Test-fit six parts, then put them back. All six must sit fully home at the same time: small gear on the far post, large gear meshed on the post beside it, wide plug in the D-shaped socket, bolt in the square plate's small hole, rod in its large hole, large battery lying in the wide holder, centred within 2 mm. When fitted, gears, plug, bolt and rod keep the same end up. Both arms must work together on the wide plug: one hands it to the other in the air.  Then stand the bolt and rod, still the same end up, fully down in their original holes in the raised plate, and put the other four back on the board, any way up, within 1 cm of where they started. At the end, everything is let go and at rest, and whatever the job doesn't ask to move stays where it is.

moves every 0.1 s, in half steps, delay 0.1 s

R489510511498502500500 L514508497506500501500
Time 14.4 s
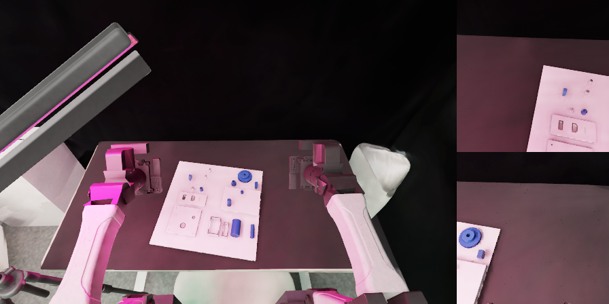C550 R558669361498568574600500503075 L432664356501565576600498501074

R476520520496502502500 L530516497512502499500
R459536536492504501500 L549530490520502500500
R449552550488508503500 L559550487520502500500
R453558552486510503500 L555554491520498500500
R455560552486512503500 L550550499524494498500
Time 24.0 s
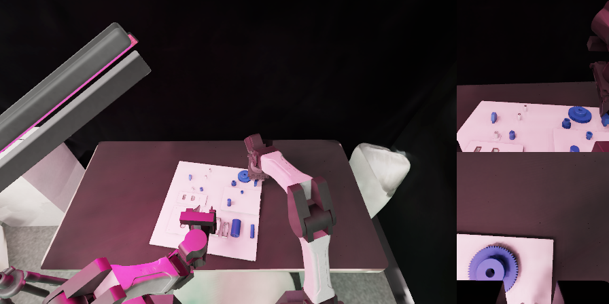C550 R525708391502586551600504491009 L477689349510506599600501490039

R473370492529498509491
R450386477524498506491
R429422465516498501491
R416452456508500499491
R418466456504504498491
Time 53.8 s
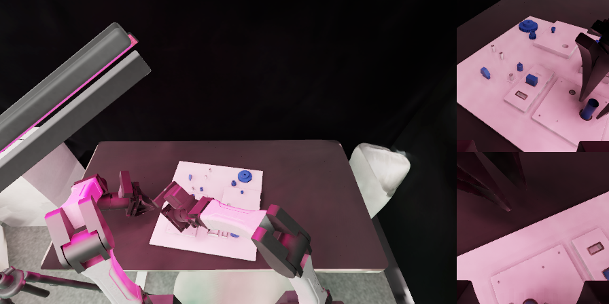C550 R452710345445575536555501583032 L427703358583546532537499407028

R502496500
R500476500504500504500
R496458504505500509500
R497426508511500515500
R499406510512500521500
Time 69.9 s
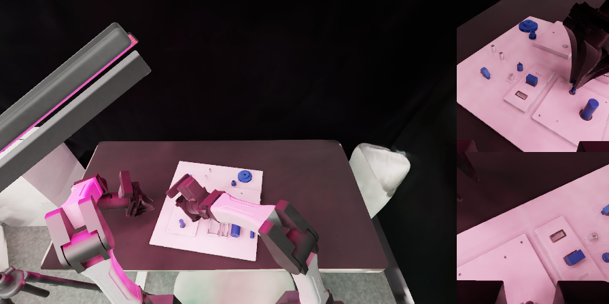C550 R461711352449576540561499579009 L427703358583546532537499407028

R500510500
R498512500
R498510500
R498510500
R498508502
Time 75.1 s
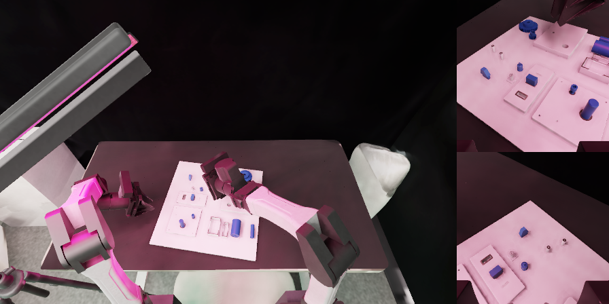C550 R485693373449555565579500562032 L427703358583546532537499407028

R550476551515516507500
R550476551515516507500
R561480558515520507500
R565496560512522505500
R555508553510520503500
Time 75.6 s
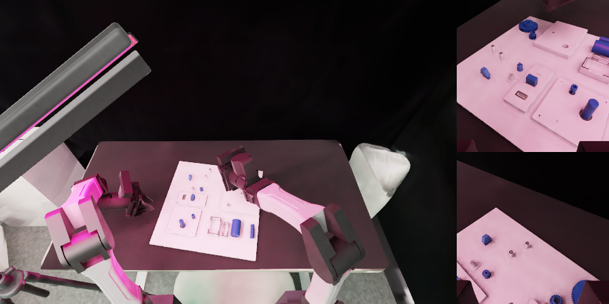C550 R498692383456550574586500551032 L427703358583546532537499407028

R535516537506514501500
R516534522500508498500
R507548515494504495500
R505560510491502493500
R507560507489502491500
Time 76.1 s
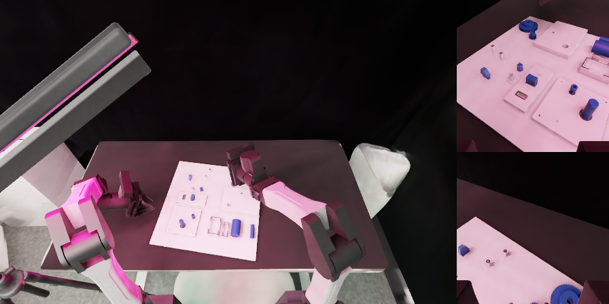C550 R502695387459549577588501547032 L427703358583546532537499407028

R507550507491502493500
R505542507493502493500
R504540504493502493500
R504540504493502493500
R504540504493502493500
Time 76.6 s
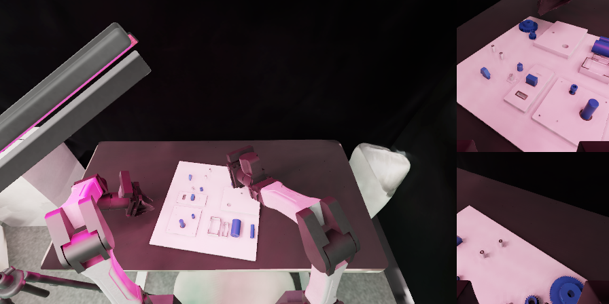C550 R503700387460552575589501546032 L427703358583546532537499407028

R504536504495502493500
R504532504495502493500
R504526504496502496500
R502524504496502496500
R503524506496502496500
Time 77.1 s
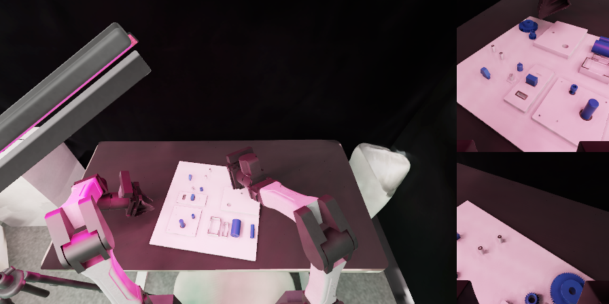C550 R503701387461554575589501546032 L427703358583546532537499407028

R503522506496502496500
R502524504496502496500
R501516506
R501504506
R499496506
R499492506
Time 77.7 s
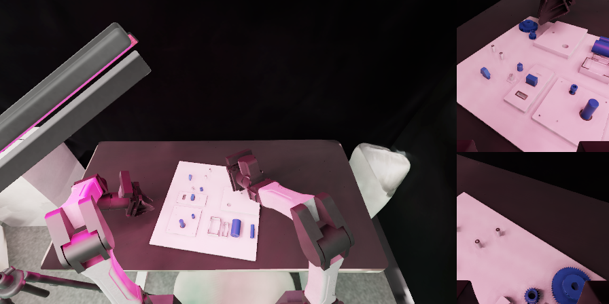C550 R503705387461556573589501546032 L427703358583546532537499407028

R499492506
R499492506
R499492506
R500494504
R500496502
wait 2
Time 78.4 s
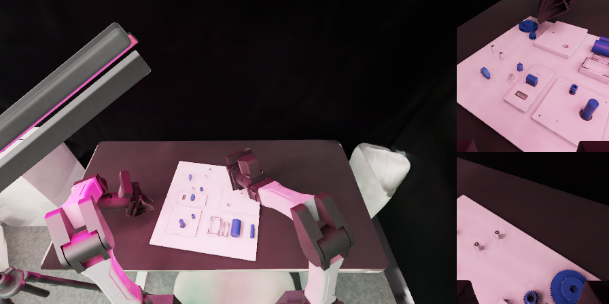C550 R503704388462556574589500546032 L427703358583546532537499407028

R495506510504500500500
R488512521508500503500
R484522527510500505500
R483524529512498505500
R486512521512498505500
R489510515508498505500
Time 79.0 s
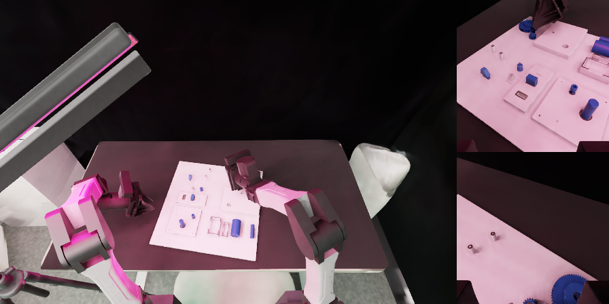C550 R502709391462553575589500545032 L427703358583546532537499407028

R491510509504498502500
R494518503
R496522500498498500500
R496518500498498500500
R496512500
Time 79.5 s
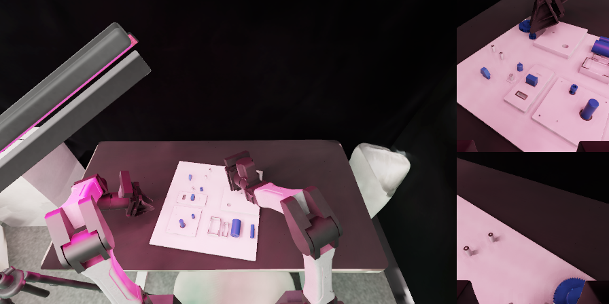C550 R501712392462553576589500545032 L427703358583546532537499407028

R496510500498498500500
R496510500
R496510500
R496514498
R498510498
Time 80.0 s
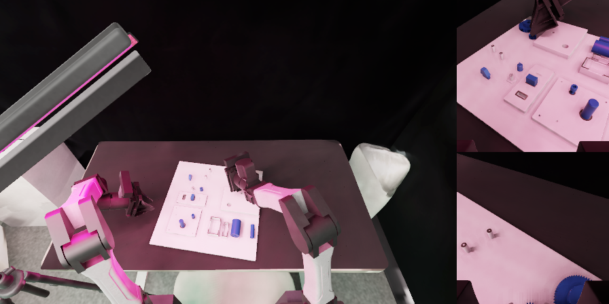C550 R501714392462554575589500545032 L427703358583546532537499407028

R496506498
R498506498
R498506498
R498506496
R498506496
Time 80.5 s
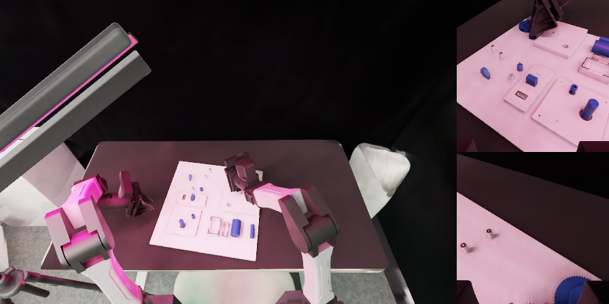C550 R501714392462553575589500545032 L427703358583546532537499407028

R499508494
R501510492
R501510492
R501510492
R501510492
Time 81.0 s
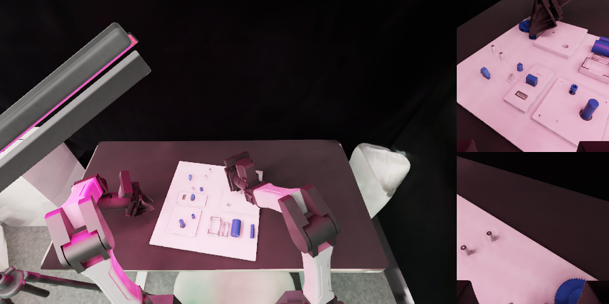C550 R501714393461553576589500545032 L427703358583546532537499407028

R501508494
R500506496
hold
hold
hold
R500500498498500498467
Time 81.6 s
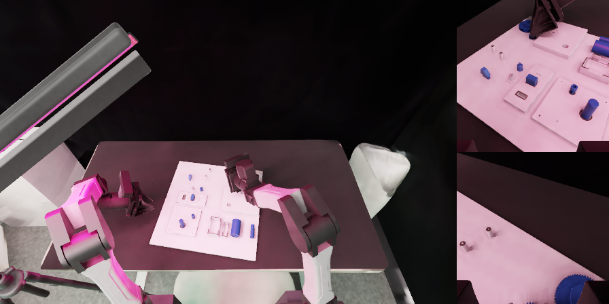C550 R501715392462554575589500545032 L427703358583546532537499407028

R500500498498500498467
R500500498498500498482
R500500500498500498488
R500500500498500498488
R500500498498500500488
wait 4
R498484500502500500490
R498470502504500502490
R498454504508500505490
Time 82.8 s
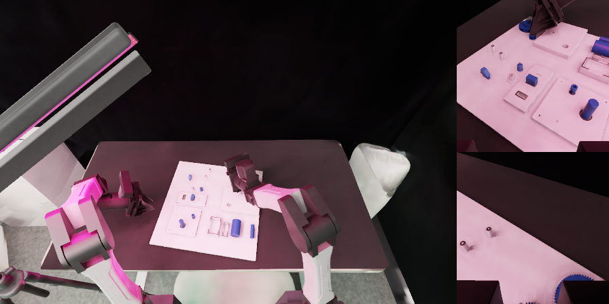C550 R501715392462554575589500546012 L427703358583546532537499407028

R497436508512500505490
R495418508515500507490
R495398512521500510490
R480374522527500514490
R465358531531498515490
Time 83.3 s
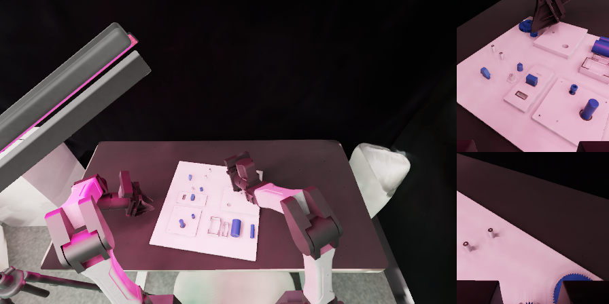C550 R501710392461553576589500546012 L427703358583546532537499407028

R442380545525494512490
R425404553517492510490
R413432554510490505490
R413476548500490500490
R420514537492490495490
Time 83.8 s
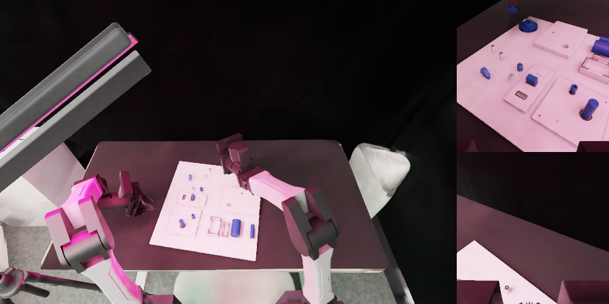C550 R489692402455541579587500549012 L427703358583546532537499407028

R429524532489490493490
R442530525489492493490
R454528520492494495490
R467530513492496495490
R477522508496496496490
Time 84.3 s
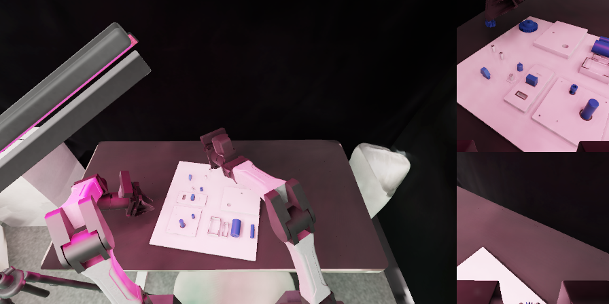C550 R477699409454549574585500553012 L427703358583546532537499407028

R484520505496498498490
R488514503
R486510505502498500490
R486506505
R486506505502498502490
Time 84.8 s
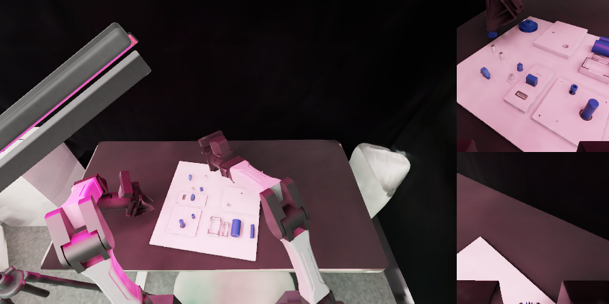C550 R477705409455554571585500553012 L427703358583546532537499407028

R486506505
R486508505502498500490
R486508505
R486502505
R483494507506498503490
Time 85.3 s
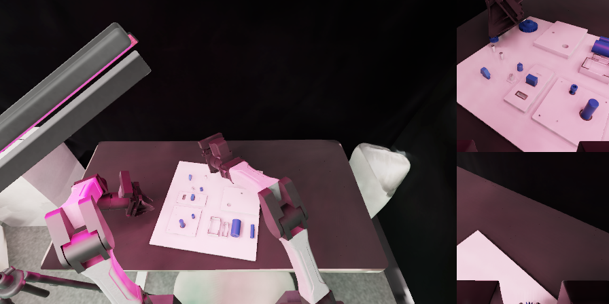C550 R477708408456556570585500553012 L427703358583546532537499407028

R483488507506498505490
R483488507506498505490
R483488507506498505490
R485488507506498503490
R485488507506498503490
R489490507506498503490
R493492505
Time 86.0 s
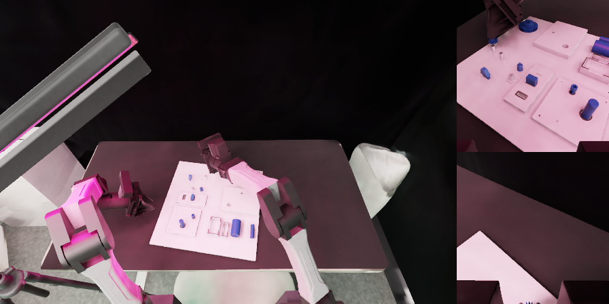C550 R476707408455556570584500554012 L427703358583546532537499407028

R497494506
R497494506
R500496504
hold
hold
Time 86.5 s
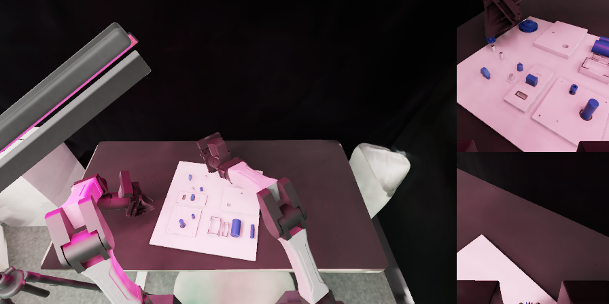C550 R475706409454554571584499554012 L427703358583546532537499407028

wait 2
R502504498
R502504498
R502504498
R502504498
R502504498
R500502498498502502490
R496498498497504506490
R496502498495504506490
R498506498496504504490
R498510498
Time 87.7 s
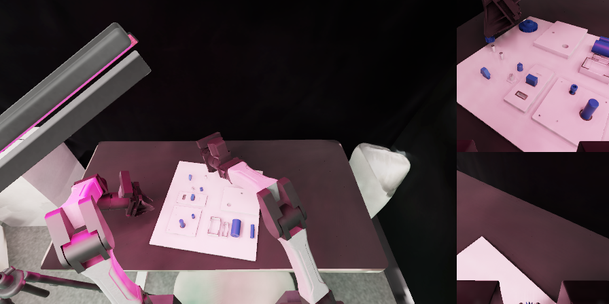C550 R475706409454553571584500554012 L427703358583546532537499407028

R498514498
R498518498496502502490
R498520498494502501490
R498522498494502501490
R498520496494502501490
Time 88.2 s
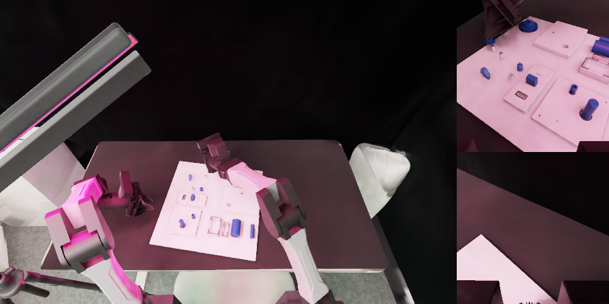C550 R475708409455554571584500554012 L427703358583546532537499407028

R498516498496502502490
R498514498
R498516498496502502490
R498518496494502501490
R500520496494502501490
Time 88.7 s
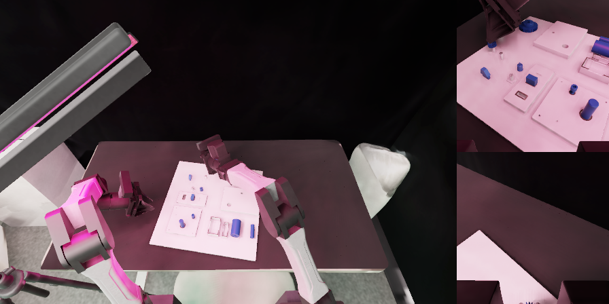C550 R475711409455555570584500554012 L427703358583546532537499407028

R500518496494502501490
R498514496
R498510498
R498508498
R498506498
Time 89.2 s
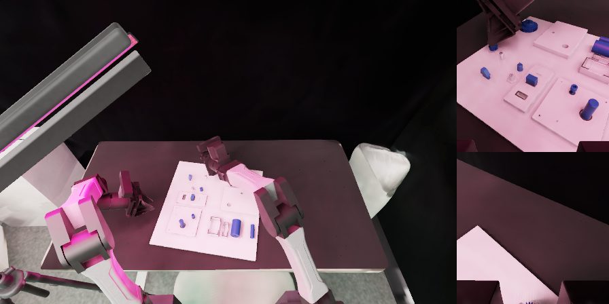C550 R475713409456557569584500554012 L427703358583546532537499407028

R498502498
hold
hold
hold
R500504500502502502490
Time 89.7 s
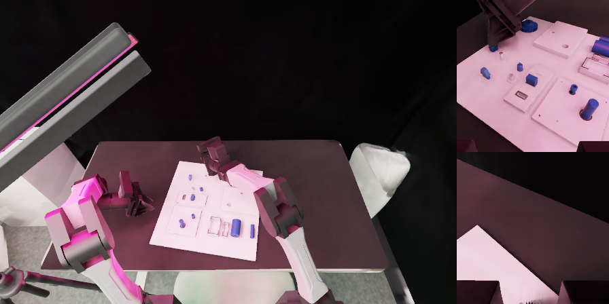C550 R475713409456557569584501554012 L427703358583546532537499407028

R498508500506500503490
R500510502508500503490
R500514500510498503490
R500508502510498503490
R500502502508498501490
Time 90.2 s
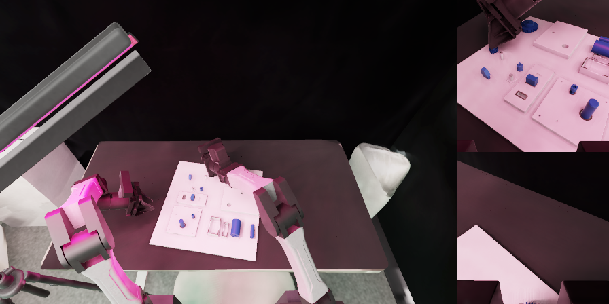C550 R475715409455554571585501553012 L427703358583546532537499407028

R500500500506498501490
hold
R500500500506498501520
R500500500506498501520
R500500500506498501518
hold
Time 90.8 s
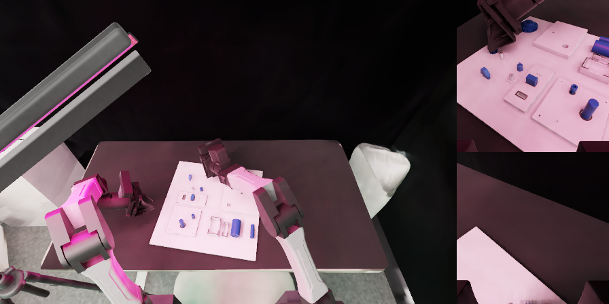C550 R475715409454553572585501553033 L427703358583546532537499407028

hold
R500494500
R500492500
R500474502504498500500
R500458500506498501500
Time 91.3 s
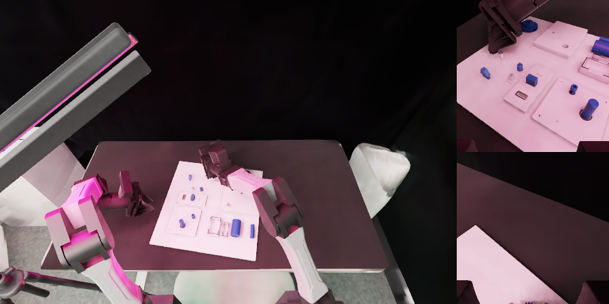C550 R475716409454552572585501553032 L427703358583546532537499407028

R498426502512500505500
R498396504515500507500
R506366505521500512500
R513344507527500514500
R542366498519506512506
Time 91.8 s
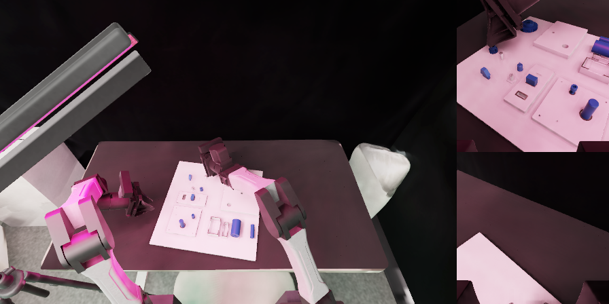C550 R475706409452547574584500554032 L427703358583546532537499407028

R563398490509512507506
R577436489500514500500
R593462488494518497505
R602478481490518495505
R605484473488518495500
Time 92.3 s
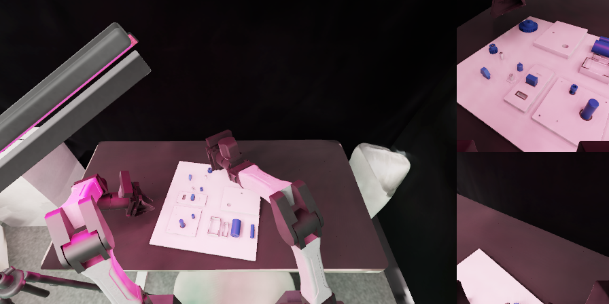C550 R486696406455544578587500550044 L427703358583546532537499407028

R605482469488518495506
R603476471490518495506
R599474471490518495500
R595486470488518495504
R587498472488518495500
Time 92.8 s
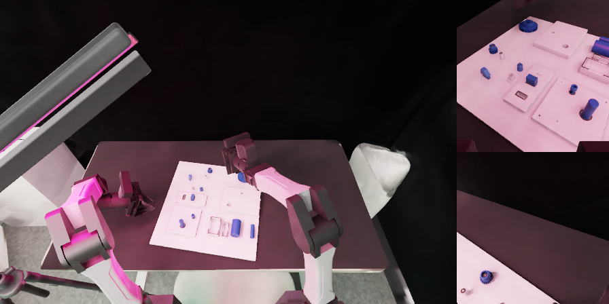C550 R503695402464550579591500542051 L427703358583546532537499407028

R577506473488516495500
R558516477487512493500
R542516482486508495500
R531514487488506495500
R529514489488506495500
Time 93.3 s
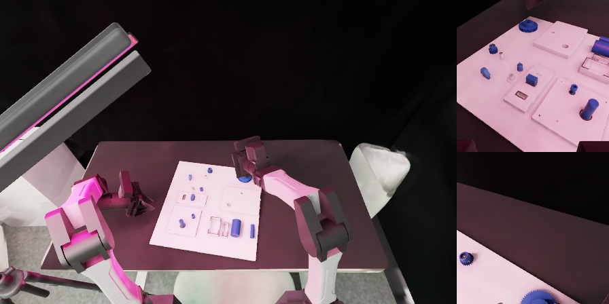C550 R511699399469555577593500538054 L427703358583546532537499407028

R529518489488506495500
R529522489486506495500
R525526490486504495500
R523532490486504495500
R521534490486504495500
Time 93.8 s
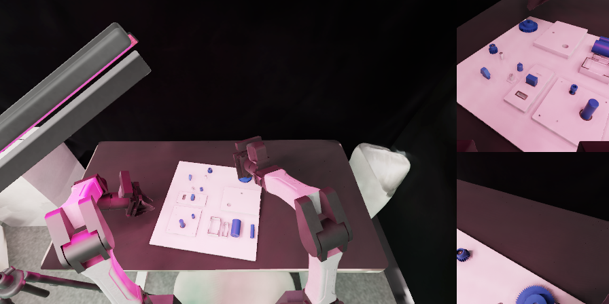C550 R513700398470557577593500537054 L427703358583546532537499407028

R519532492488504495500
R519530492488504495500
R519528492488504495500
R519526492488504495500
R519526492488504495500
R519526492488504495500
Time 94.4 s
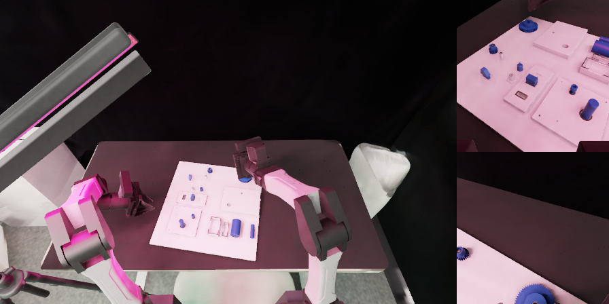C550 R513702398470558576593500537054 L427703358583546532537499407028

R517522493490504495500
R512512495494502497500
R506502499
R502496502
R500494504
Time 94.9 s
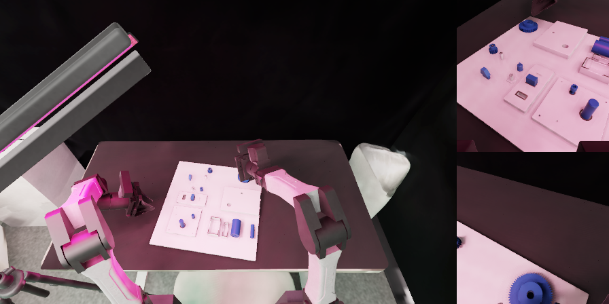C550 R515705397472562573593500536054 L427703358583546532537499407028

R500494504
R500494504
R500494504
R500494504
R500494502
R498494502
R498494502
R495500514506500503500
R490506525510500503500
R487516533512500505500
R487526537514500505500
R489518529512500505500
R492514523508500503500
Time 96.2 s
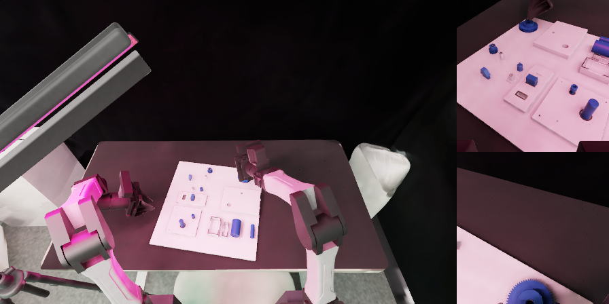C550 R514709400472560575593500536054 L427703358583546532537499407028

R493514515
R495516512
R495518510500500500500
R497520506
R497516506
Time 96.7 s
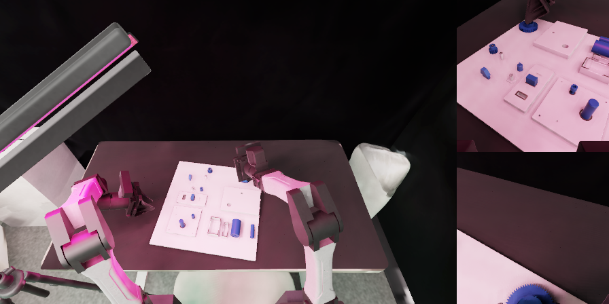C550 R514712401472560575593500536054 L427703358583546532537499407028

R497512506
R497510506502500500500
R497512506
R498516504500500500500
R497514506
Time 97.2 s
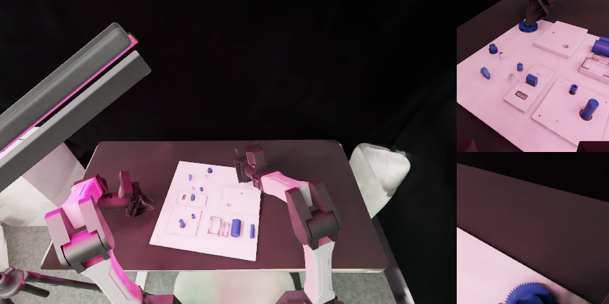C550 R514714401472560574593500536054 L427703358583546532537499407028

R497510506
R497506506
R497502506
R497502506
R497502506
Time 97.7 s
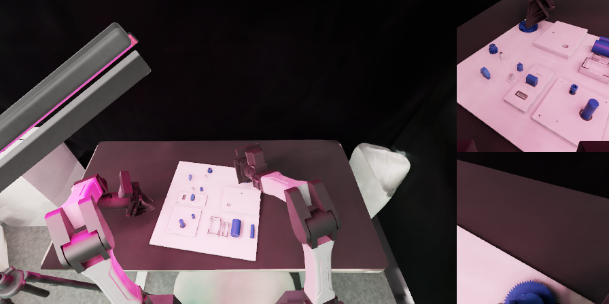C550 R514715401472561574593500536054 L427703358583546532537499407028

R498502504
hold
hold
hold
hold
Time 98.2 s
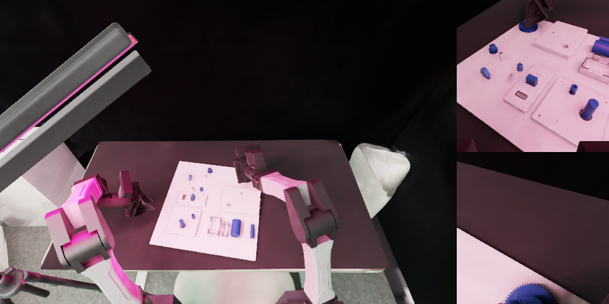C550 R513715402472560575593500536054 L427703358583546532537499407028

hold
R500500498498500500460
R500502498498500500460
R500502498498500500460
R500502498498500500471
